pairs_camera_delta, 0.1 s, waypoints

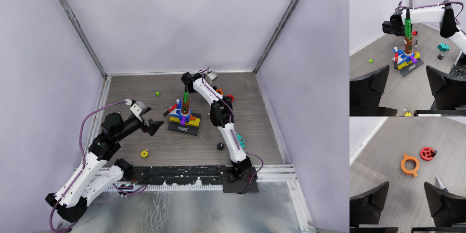R 229 -172 1073, 80 -18 57, 49 75 -44, 84. L -89 -6 737, 75 -52 41, 66 65 -38, 89. Camera 956, -3 -49 -87

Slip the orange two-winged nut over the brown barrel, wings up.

R: position x=+24 y=+20 z=+46 rotation rx=+3.9 ry=+10.0 rz=-0.8 grip=+1 | L: position x=+0 y=+0 z=+1 grip=+1
